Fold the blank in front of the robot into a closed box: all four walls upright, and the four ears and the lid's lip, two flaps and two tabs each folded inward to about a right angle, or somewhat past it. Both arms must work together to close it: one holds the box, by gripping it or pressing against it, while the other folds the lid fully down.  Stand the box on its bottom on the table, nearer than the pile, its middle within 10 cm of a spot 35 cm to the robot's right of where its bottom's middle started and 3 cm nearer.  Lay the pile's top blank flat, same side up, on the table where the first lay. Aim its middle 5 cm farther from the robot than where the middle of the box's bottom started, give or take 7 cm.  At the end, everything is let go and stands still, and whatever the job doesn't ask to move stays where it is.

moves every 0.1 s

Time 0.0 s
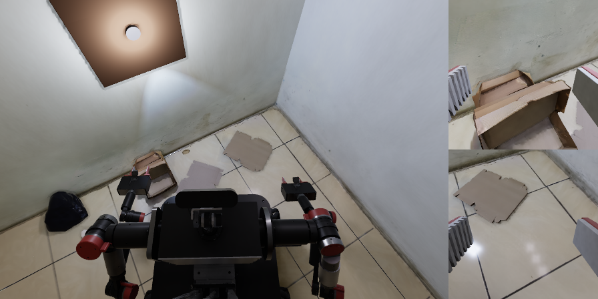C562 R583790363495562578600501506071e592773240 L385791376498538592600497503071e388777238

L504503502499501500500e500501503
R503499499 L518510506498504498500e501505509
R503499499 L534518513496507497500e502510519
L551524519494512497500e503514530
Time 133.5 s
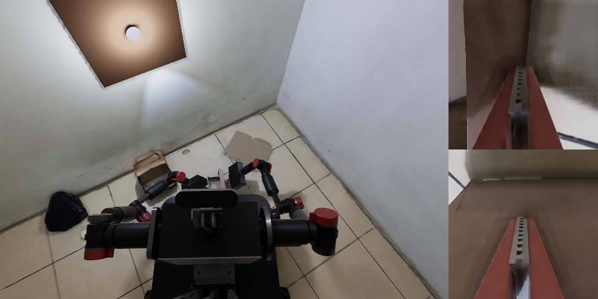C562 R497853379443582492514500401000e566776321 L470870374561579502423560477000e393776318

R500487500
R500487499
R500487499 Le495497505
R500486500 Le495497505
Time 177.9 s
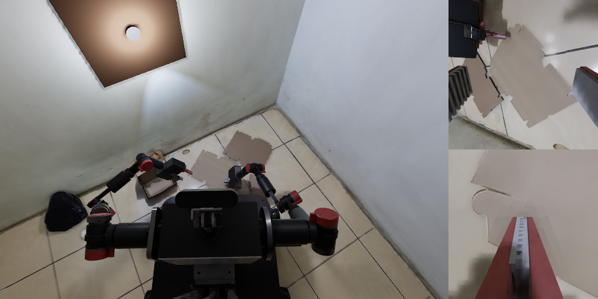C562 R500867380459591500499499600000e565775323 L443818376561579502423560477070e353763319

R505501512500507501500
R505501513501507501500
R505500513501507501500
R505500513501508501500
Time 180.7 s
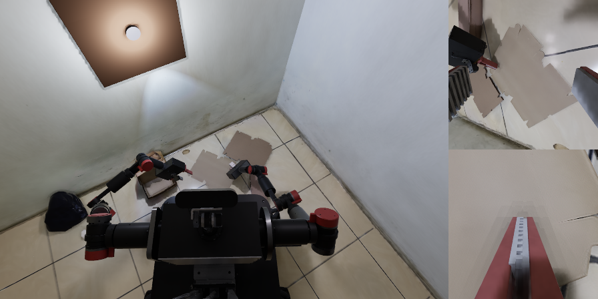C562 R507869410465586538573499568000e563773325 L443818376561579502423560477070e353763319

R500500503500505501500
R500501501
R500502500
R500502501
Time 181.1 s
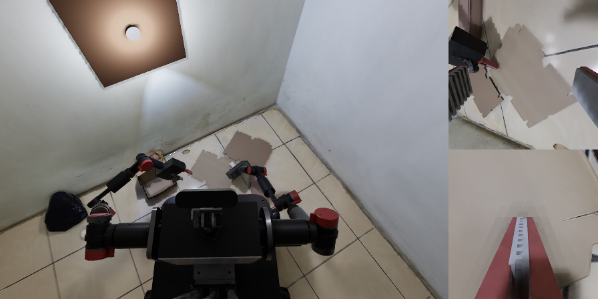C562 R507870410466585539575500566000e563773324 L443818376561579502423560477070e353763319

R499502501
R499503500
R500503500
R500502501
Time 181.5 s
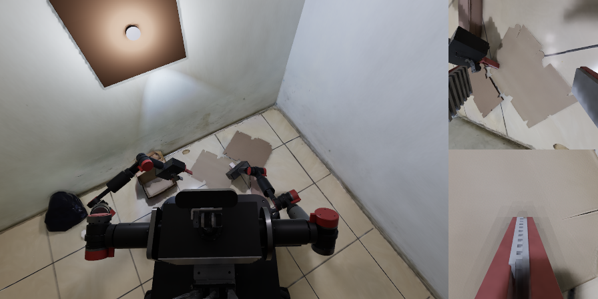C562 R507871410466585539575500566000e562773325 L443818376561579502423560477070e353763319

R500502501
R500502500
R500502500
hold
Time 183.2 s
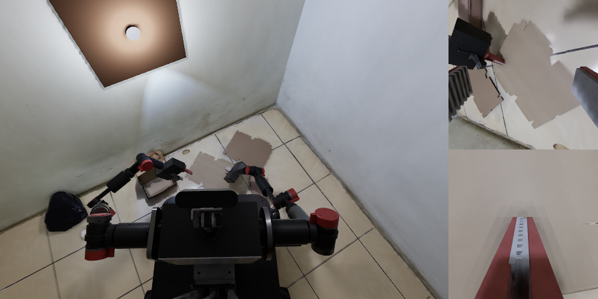C562 R500871402461587529558499582000e560772326 L443818376561579502423560477070e353763319

R493500489499492499500
R495500491499494499500
R495500491499494499500
R494501488499491499500
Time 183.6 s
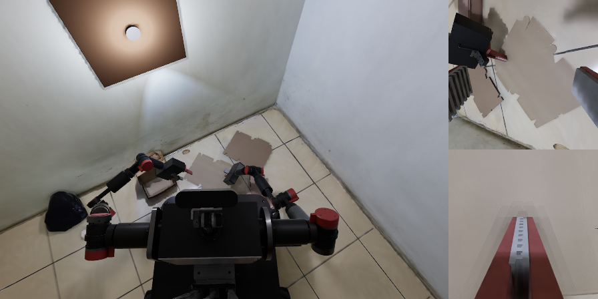C562 R498871398460588523548499588000e560772326 L443818376561579502423560477070e353763319

R496501492499494500500
R496500492500494500500
R495500488500491499500
R496500491499494499500
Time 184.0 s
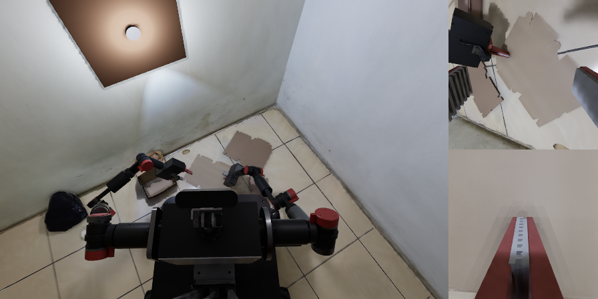C562 R496872394458589518538499592000e559772325 L443818376561579502423560477070e353763319

R496501491499494498500
R496501487499492497500
R497500491499494498500
R497500491499494498500
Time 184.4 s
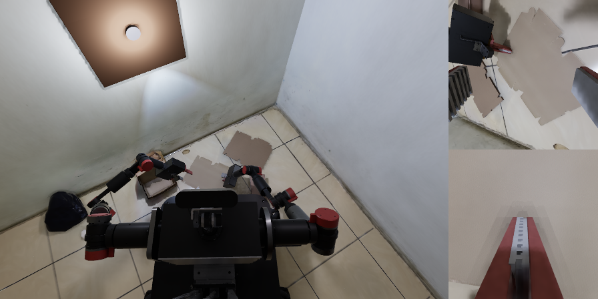C562 R495872390460591513529499596000e558771326 L443818376561579502423560477070e353763319

R496501488499492498500
R497501491499494498500
R498500492499494498500
R498500490499493498500
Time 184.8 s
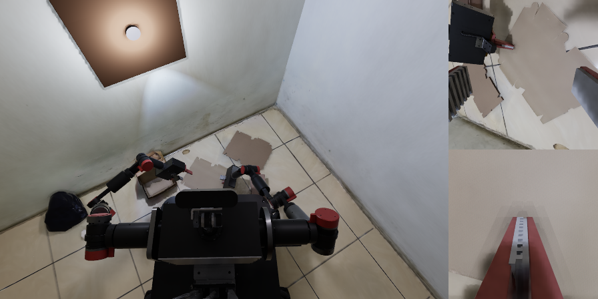C562 R494872386461592508519499598000e557771326 L443818376561579502423560477070e353763319

R498501490500494498500
R498501491500494498500
R498500491499494498500
R498500492499494498500
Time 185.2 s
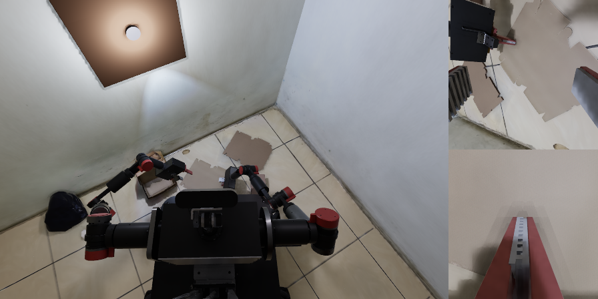C562 R493872382464593505510499599000e556771326 L443818376561579502423560477070e353763319

R499501493500495498500
R499500494500496499500
R499500494500495499500
R500501494500495499500
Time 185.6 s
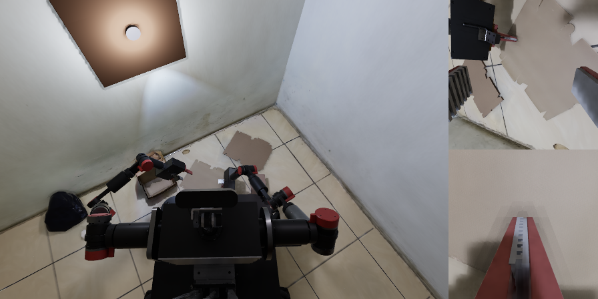C562 R493872379465594502503499600000e556770326 L443818376561579502423560477070e353763319

R500501494500496499500
R500500495500496499500
R500500496499496499500
R500501496499497499500
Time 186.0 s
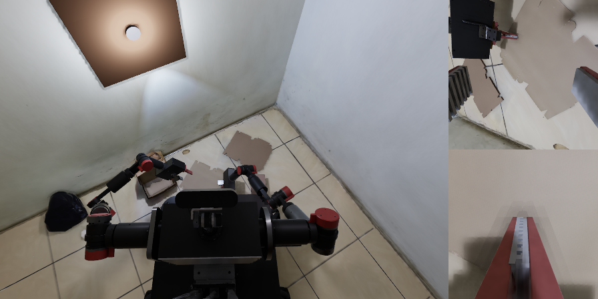C562 R493872378466594500497499600000e555770326 L443818376561579502423560477070e353763319

R499500497500498499500
R500500497500497499500
R500501496500497499500
R500500496500498499500
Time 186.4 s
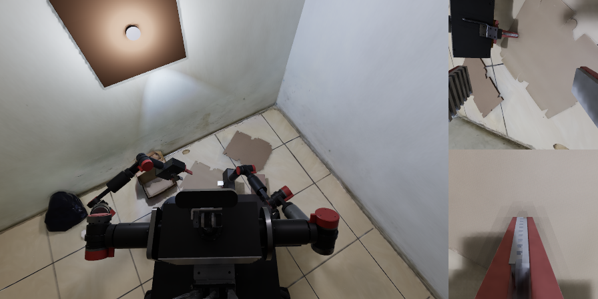C562 R493872376468595499493499600000e554770326 L443818376561579502423560477070e353763319

R500500497500497499500
R499501497500497500500
R499500497500497500500
R500500497
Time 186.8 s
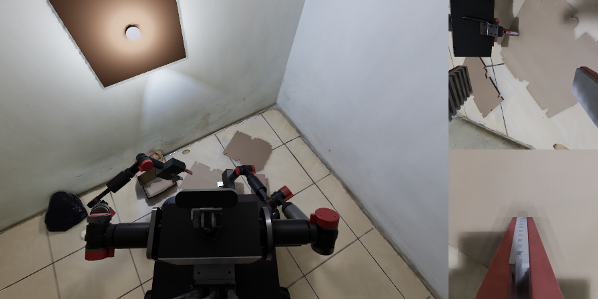C562 R492872375468595498490499599000e554770326 L443818376561579502423560477070e353763319

R500501496500498499500
R500500496500497499500
R500500497
hold
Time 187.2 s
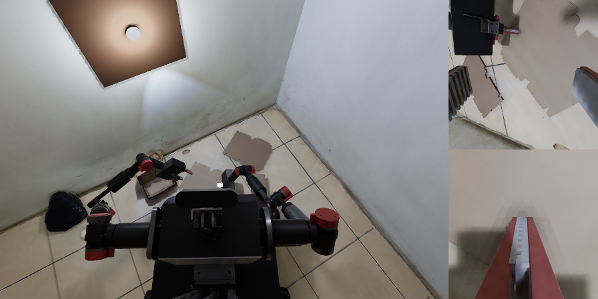C562 R492872374469595497487499599000e554770325 L443818376561579502423560477070e353763319

hold
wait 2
R500494500
R500488500
R501493505500505500500
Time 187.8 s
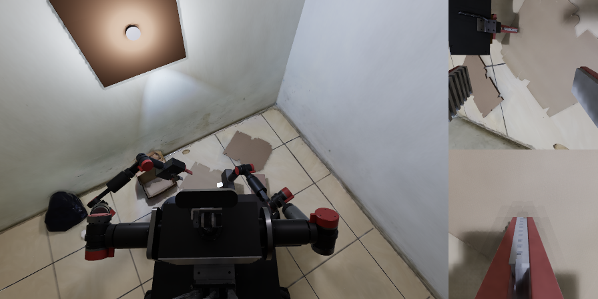C562 R492869374469595497488499599000e555771324 L443818376561579502423560477070e353763319

R503499512500511501500
R503500511500510501500
R503500511500510501500
R502500513501513502500
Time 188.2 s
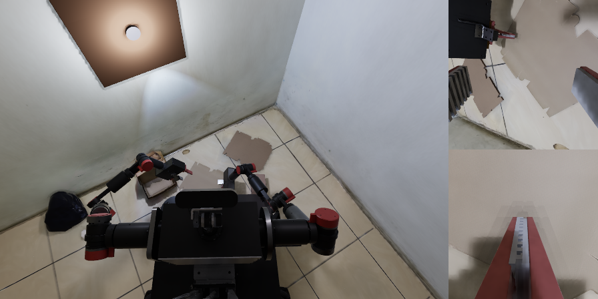C562 R493869378468595502504499600000e556772324 L443818376561579502423560477070e353763319

R502500510501510501500
R502500510500509501500
R503500512500511502500
R503500511500510501500
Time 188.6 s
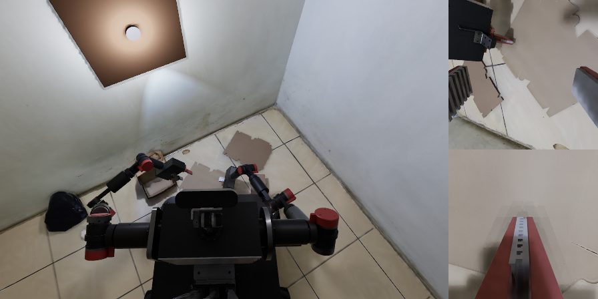C562 R494870383467594507520500598000e557772324 L443818376561579502423560477070e353763319

R501500505500505500500
R501499506501505501500
R502500508500508501500
R501500508500508501500
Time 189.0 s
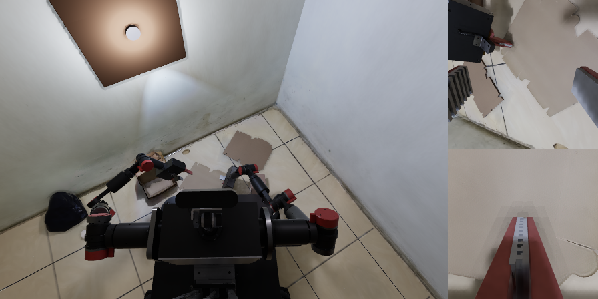C562 R495870385467594510530500596000e558772324 L443818376561579502423560477070e353763319

R501500508501507501500
R501500505500505500500
R501500505500504500500
R501500505500505501500
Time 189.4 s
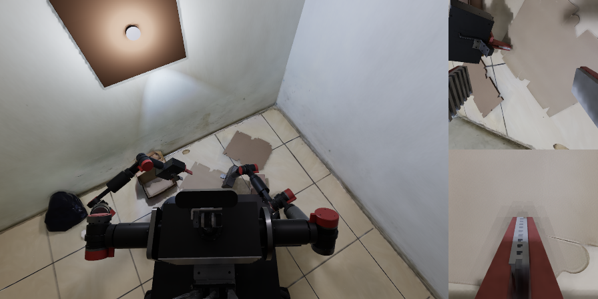C562 R496870388468594513537500593000e557772324 L443818376561579502423560477070e353763319

R500499505500505501500
R501500505500504501500
R501500504501504501500
R501499504501504500500
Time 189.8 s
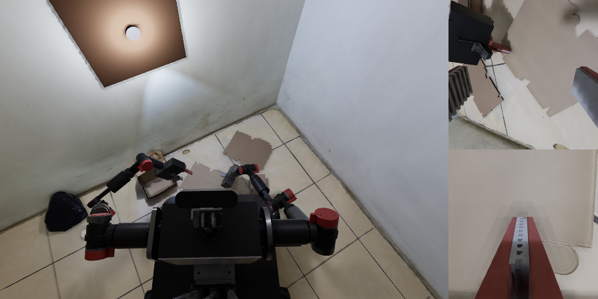C562 R496870390467593516543499590000e557772324 L443818376561579502423560477070e353763319

R500499504500503500500
R500500504500503500500
R500500503
R500501502
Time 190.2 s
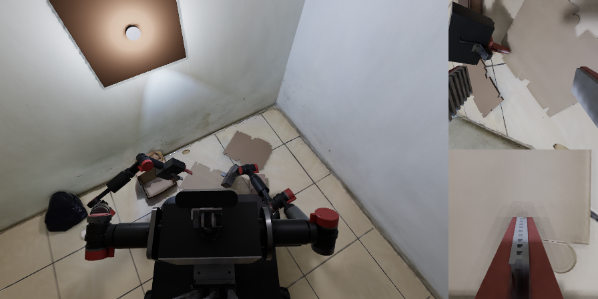C562 R496871391468593517546499589000e557772324 L443818376561579502423560477070e353763319

R500502501
R500502500
R500502500
hold
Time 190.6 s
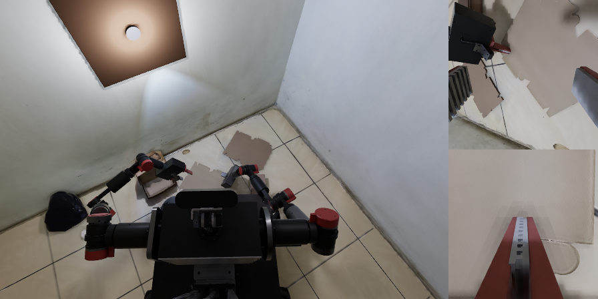C562 R497872390469593517546499589000e557771325 L443818376561579502423560477070e353763319

R499501501
R499502501
R500502501
R500502501
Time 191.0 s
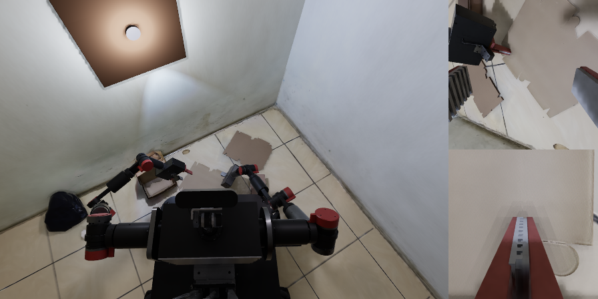C562 R496872391468593518546499589000e556771326 L443818376561579502423560477070e353763319

hold
hold
hold
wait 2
R497500495499498499500
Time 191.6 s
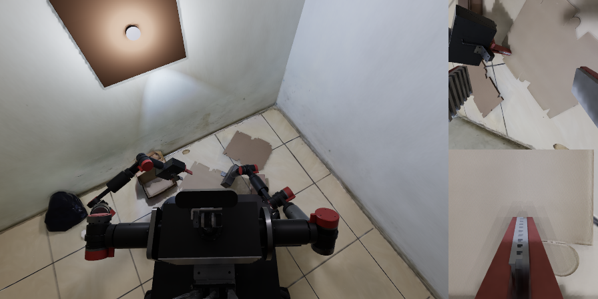C562 R496872392468593518546499589000e556770326 L443818376561579502423560477070e353763319

R494501490498497498500
R493501489498497497500
R494500490499497497500
R497500494
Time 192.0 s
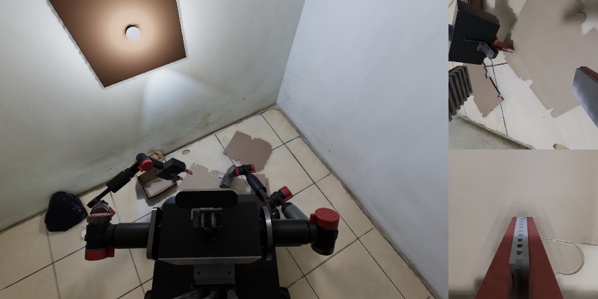C562 R493872388471594515542499591000e554770325 L443818376561579502423560477070e353763319

R497500494499497499500
R496500492499496499500
R495500492500496500500
R496500493500495500500
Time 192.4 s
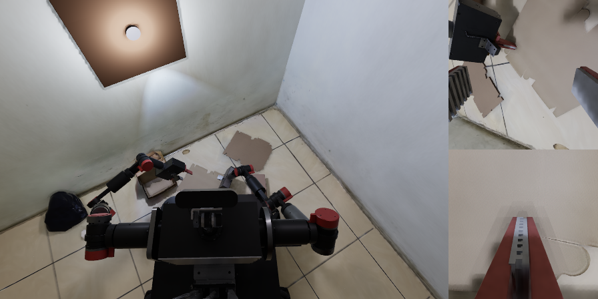C562 R492872385471595513537499593000e553770325 L443818376561579502423560477070e353763319

R497500494499496499500
R496500495499497499500
R497500496500497500500
R499494498
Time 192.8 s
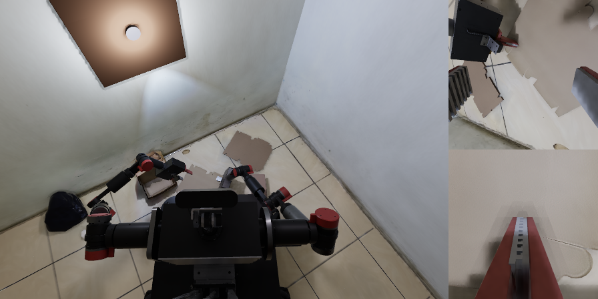C562 R490871383471595511532499595000e552770324 L443818376561579502423560477070e353763319

R500489499
R500487499
R500490499
R500497500
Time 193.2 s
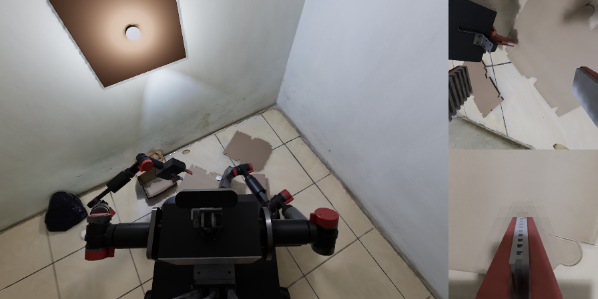C562 R490867382471595510532500595000e554772322 L443818376561579502423560477070e353763319

hold
hold
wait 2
R504495501500500500540
R508491502500500500540
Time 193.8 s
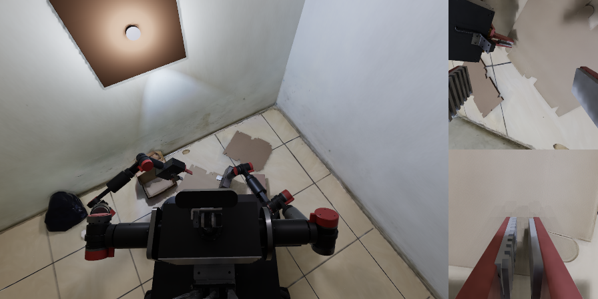C562 R491866383471595510532499595014e556773322 L443818376561579502423560477070e353763319

R510491502500500500540
R510491501500500500540
R510491502500500499537
R510491502500500499525
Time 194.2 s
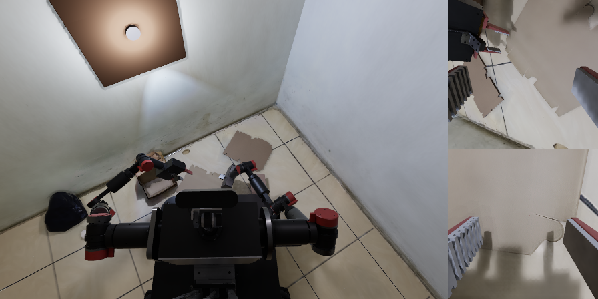C562 R496862383472595510531499595062e560775321 L443818376561579502423560477070e353763319

R510491502500500500513
R510491502
R510491502
R510491501
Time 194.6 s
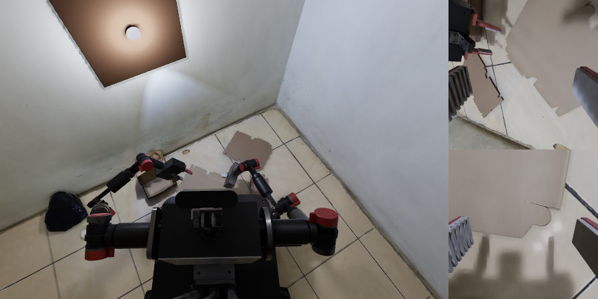C562 R500858384472595510531499595070e563776321 L443818376561579502423560477070e353763319

R510491502
R510491502
R509491502
R510491502
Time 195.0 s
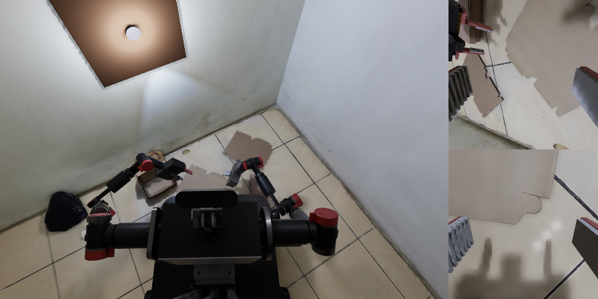C562 R504854385472595510532499595070e566777320 L443818376561579502423560477070e353763319

R510490502
R510490502
R510491502
R510491502
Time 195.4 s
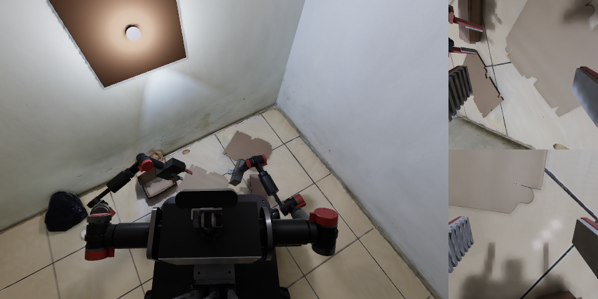C562 R508850386472595510532499595070e569777320 L443818376561579502423560477070e353763319

R505495501
hold
hold
hold
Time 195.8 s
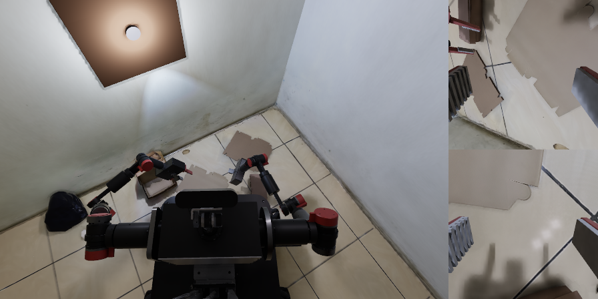C562 R509849387472595510532499595070e570777321 L443818376561579502423560477070e353763319

hold
hold
hold
hold
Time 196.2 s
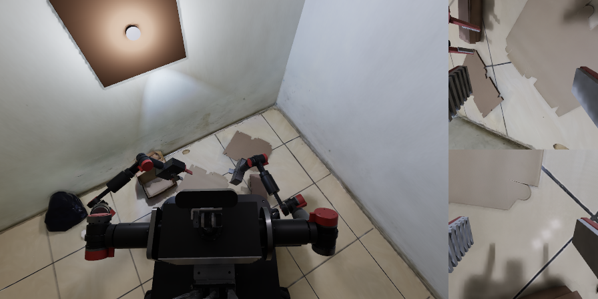C562 R509849387472595510532499595070e570777321 L443818376561579502423560477070e353763319

hold
hold
hold
hold
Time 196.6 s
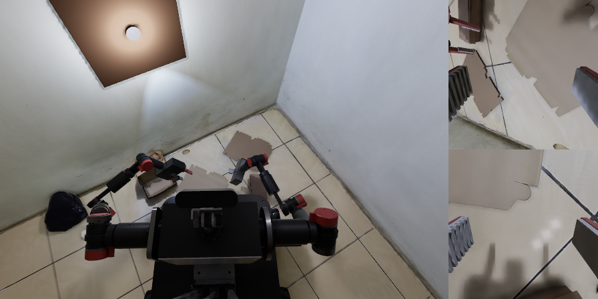C562 R509849387472595510532499595070e570777321 L443818376561579502423560477070e353763319

hold
hold
hold
hold
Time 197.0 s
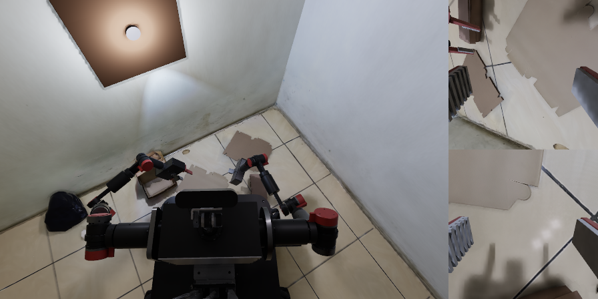C562 R509849387472595510532499595070e570777321 L443818376561579502423560477070e353763319

done
